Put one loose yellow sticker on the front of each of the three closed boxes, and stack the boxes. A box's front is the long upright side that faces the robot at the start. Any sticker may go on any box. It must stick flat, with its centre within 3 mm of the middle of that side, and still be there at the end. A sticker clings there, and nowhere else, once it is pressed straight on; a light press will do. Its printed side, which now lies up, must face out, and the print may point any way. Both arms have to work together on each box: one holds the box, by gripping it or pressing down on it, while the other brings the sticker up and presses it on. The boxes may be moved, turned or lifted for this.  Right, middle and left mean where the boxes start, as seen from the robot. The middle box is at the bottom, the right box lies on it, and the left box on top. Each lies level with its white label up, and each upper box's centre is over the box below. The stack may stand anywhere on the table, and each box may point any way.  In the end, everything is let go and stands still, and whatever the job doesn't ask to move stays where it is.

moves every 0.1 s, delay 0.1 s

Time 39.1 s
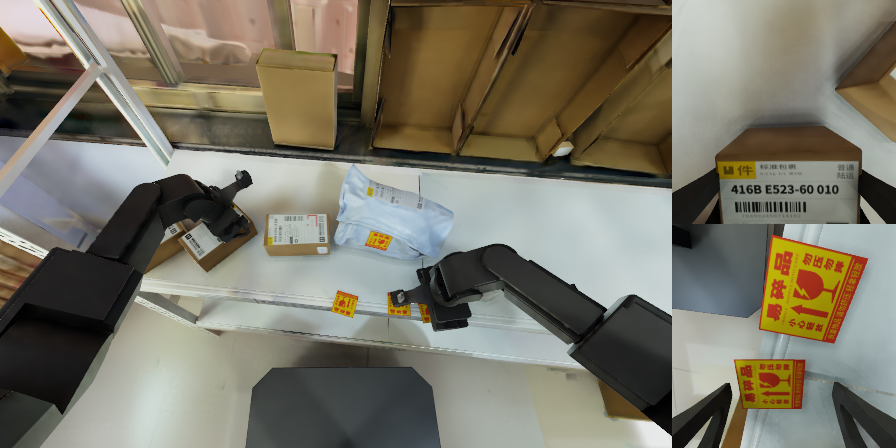C561 R551663291500600499487501599077e607590249 L442656340524594522566501425072e408591259

R498501497 L507499500500500498484
R498501497 L507499501500500498484
R499501497 L506499501
R499501497 L505499500
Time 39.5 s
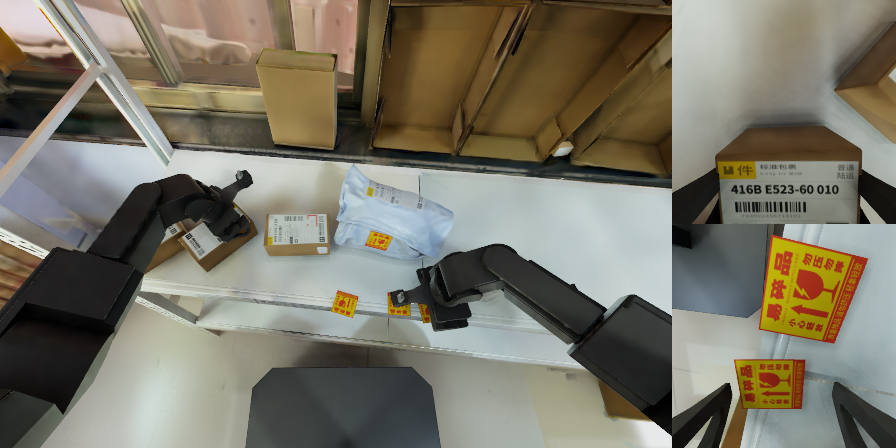C561 R551663291500600499487501599077e607590249 L443656340525594522566500425072e408591259

R499501497 L502499500
R499501496
R499501497
R499501498
R499501498
R499501498
R499501498
R499500498499501500495
R499501498499501500495
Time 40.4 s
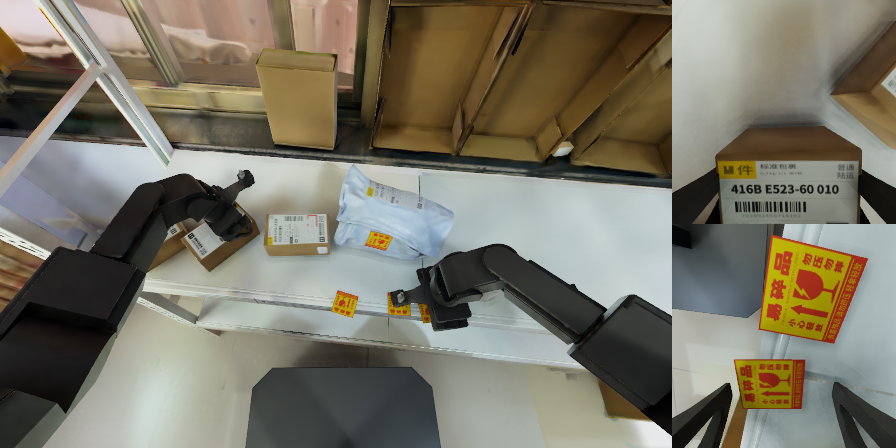C561 R551664291500600499487501599075e607590249 L444656340525594522566500425072e409591259

R499501498500500500495
R500501498500500500495
R500500497499500500495
R500500497499500500495
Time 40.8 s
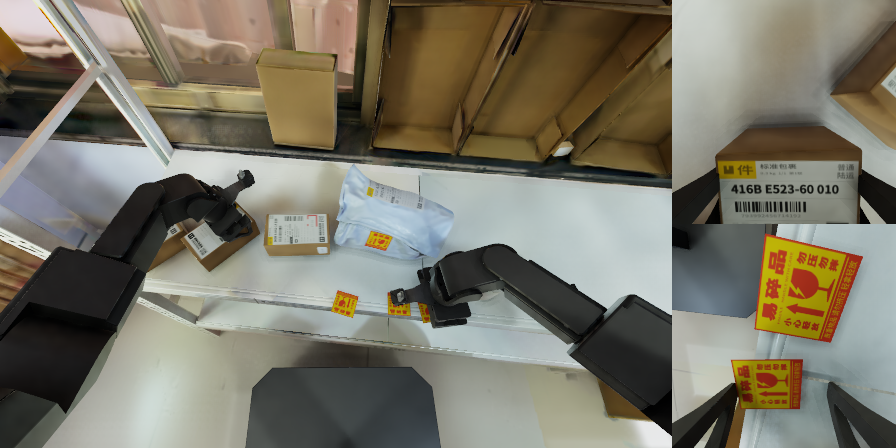C561 R551664292500600500488500599068e607590249 L444656340525594522566500425072e409591259

R500500497499500500495
R500500498499500500495
R499500498500500500495
R500501497500500500495
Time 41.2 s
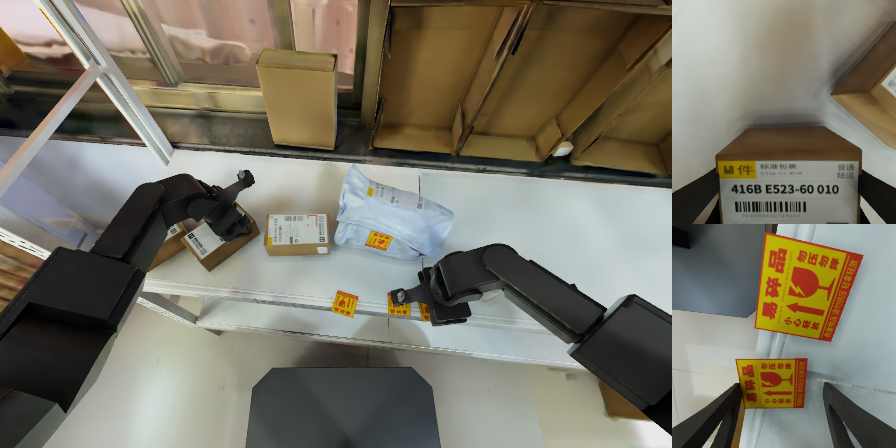C561 R551664292500600500488500599061e607590249 L444656340525594522566500425072e409591259

R500500497499500500495
R499500497499500500495
R499500498500500500495
R500500498500500500495
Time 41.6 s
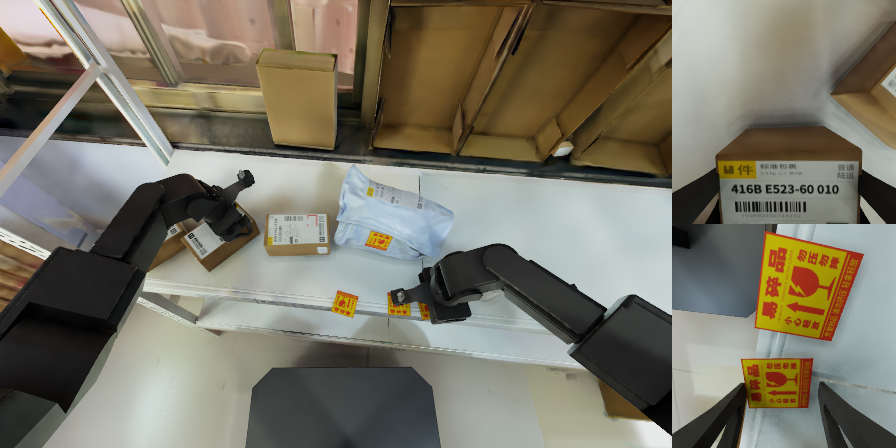C561 R551664292500600500489500599054e607590249 L444656340525594522566500425071e409591259

R500500497499500500495
R499500497499500500495
R500500498500500500495
R500500498500500500495
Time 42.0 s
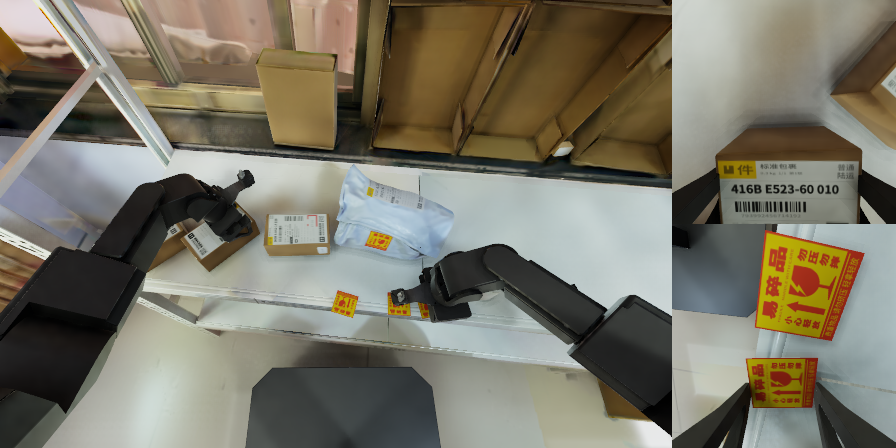C561 R551664291500600499489501599048e607590249 L444656340525594522566500425071e409591259

R500500498500500500495
R499500498500499500495
R499500498499499500508
R498500498
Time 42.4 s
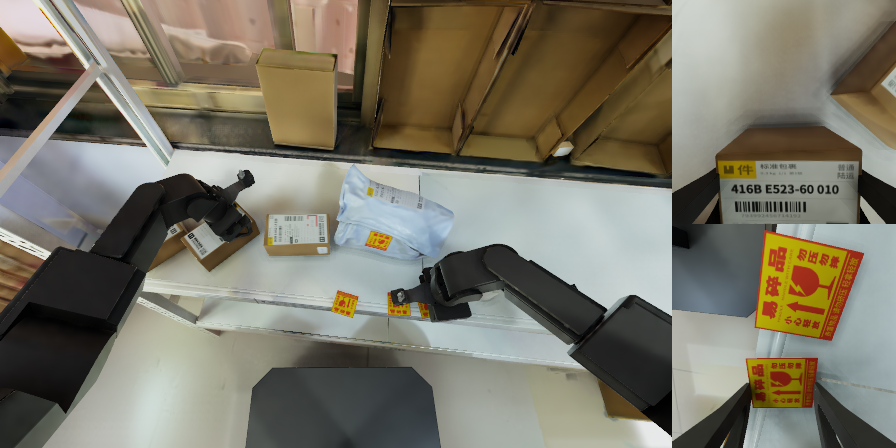C561 R551664291500600499489501599047e607590249 L444656340525594522566500425071e409591259

hold
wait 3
R500493499499501501500 L500495500
R500486499498503502500 L500491500
R496473506496511507500 L500478501
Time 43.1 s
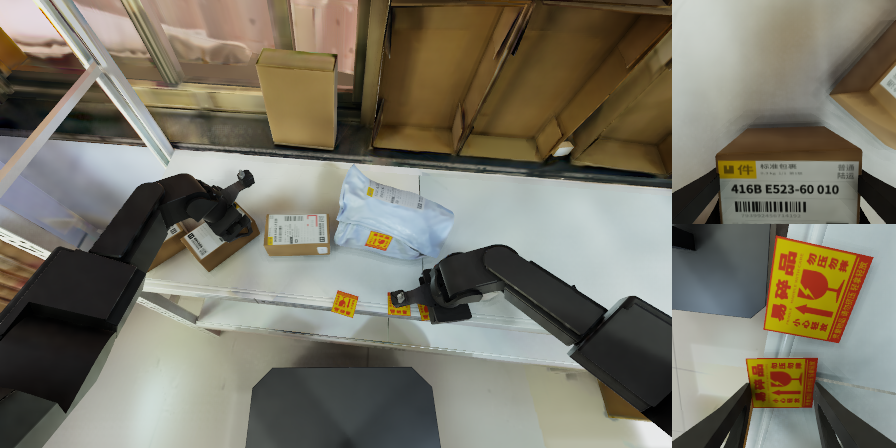C561 R550663288499600495490505599048e608590248 L444656339525595521567499425071e408591259

R493463514495519511500 L502465504
R494459526495523512500 L501454505503500499490
R491460525493524513500 L500450504502498499490
R487464528493524512500e510487513 L506450506501494497490
